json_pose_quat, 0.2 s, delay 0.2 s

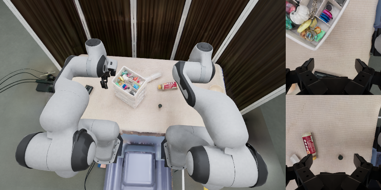R 335 -254 314, 3 -2 -100, -100 -3 -2, 85. L 325 249 294, -3 -1 -100, -100 -2 3, 85. Camera -175 -2 1119, 46 2 -89, 6 -100 1
{"right": {"position": [0.335, -0.254, 0.314], "rotation": [0.002, -0.716, 0.698, -0.016], "gripper": 0.085}, "left": {"position": [0.325, 0.249, 0.294], "rotation": [0.014, 0.712, -0.702, -0.008], "gripper": 0.085}}

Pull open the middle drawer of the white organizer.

{"left": {"position": [0.315, 0.290, 0.341], "rotation": [0.007, 0.704, -0.710, -0.001]}}
